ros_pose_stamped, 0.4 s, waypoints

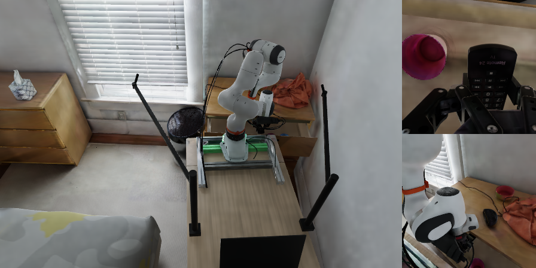R 220 -234 -80, -1 -1 -100, 2 100 -1, 50. Camera -1206 252 1310, 71 -2 -71, -3 -100 0
pose: {position: {x: 0.2199, y: -0.2337, z: -0.0798}, orientation: {x: -0.012, y: -1.000, z: 0.004, w: 0.004}}
gripper: {position: 0.0496}

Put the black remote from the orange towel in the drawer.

pose: {position: {x: 0.2240, y: -0.2302, z: -0.1366}, orientation: {x: -0.002, y: -1.000, z: 0.007, w: -0.023}}
gripper: {position: 0.0096}
